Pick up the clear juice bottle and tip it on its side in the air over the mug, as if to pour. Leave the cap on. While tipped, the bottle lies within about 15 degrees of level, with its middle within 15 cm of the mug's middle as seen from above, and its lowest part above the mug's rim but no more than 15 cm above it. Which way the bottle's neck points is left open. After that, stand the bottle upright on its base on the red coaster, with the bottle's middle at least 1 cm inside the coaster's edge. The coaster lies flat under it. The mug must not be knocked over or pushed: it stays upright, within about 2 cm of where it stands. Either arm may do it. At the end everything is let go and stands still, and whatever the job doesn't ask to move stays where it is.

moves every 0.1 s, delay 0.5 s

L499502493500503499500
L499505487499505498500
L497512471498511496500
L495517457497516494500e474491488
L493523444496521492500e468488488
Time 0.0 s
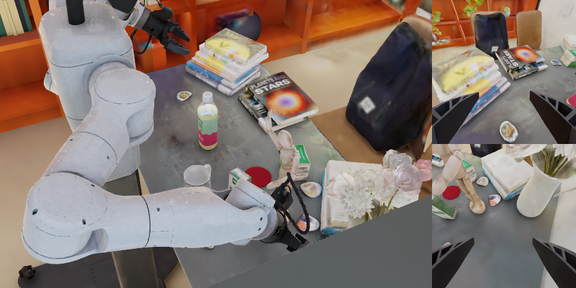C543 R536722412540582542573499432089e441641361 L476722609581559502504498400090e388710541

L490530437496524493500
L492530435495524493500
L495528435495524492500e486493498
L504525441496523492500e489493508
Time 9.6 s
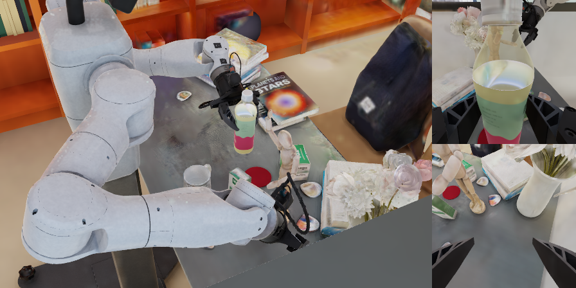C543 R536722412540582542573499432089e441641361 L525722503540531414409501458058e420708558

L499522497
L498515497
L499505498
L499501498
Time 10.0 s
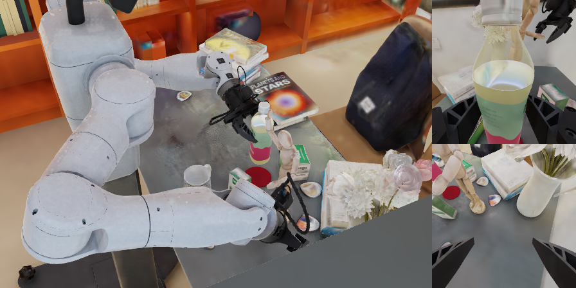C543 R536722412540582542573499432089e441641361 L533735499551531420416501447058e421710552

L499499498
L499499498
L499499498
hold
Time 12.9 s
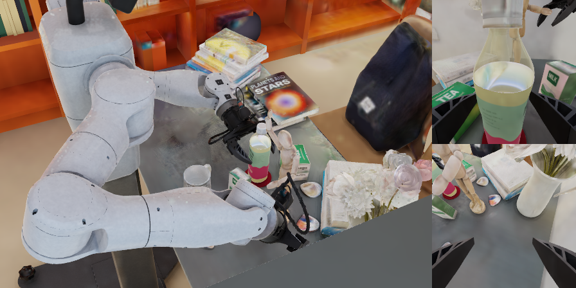C543 R536722412540582542573499432089e441641361 L533748499552530420416500446089e421712549

L483490526
L479489534
L477488536
L482492528
L488495518
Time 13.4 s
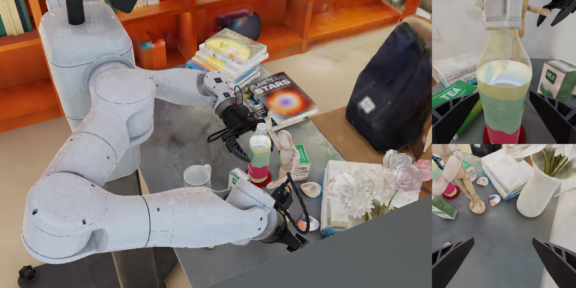C543 R536722412540582542573499432089e441641361 L531746502552530420416500446089e418711551

L494497507
L498499502
hold
hold
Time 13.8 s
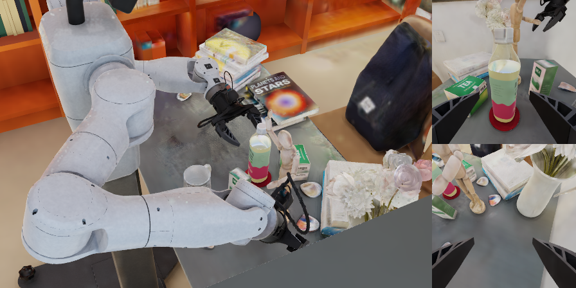C543 R536722412540582542573499432089e441641361 L523742515552530420416500446089e412709556

hold
hold
hold
hold
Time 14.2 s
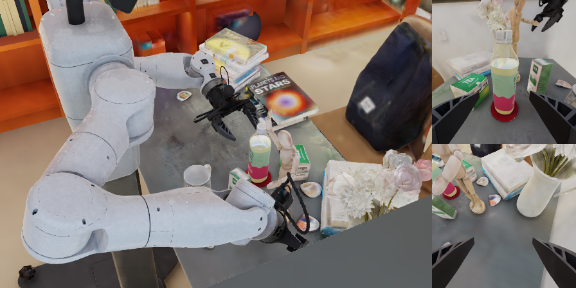C543 R536722412540582542573499432089e441641361 L522742517552530420416500446089e410708558

hold
hold
hold
hold
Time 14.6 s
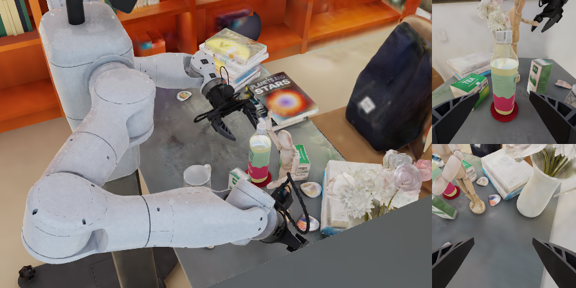C543 R536722412540582542573499432089e441641361 L521741517552530420416500446089e410708558

hold
hold
hold
hold
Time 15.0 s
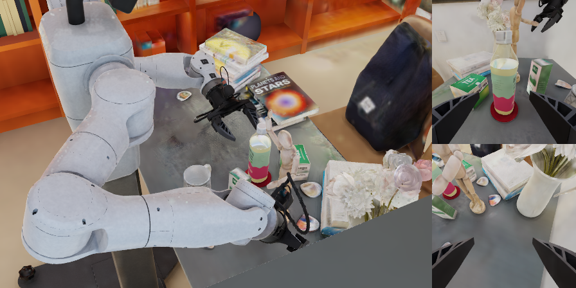C543 R536722412540582542573499432089e441641361 L521741517552530420416500446089e410708558

done
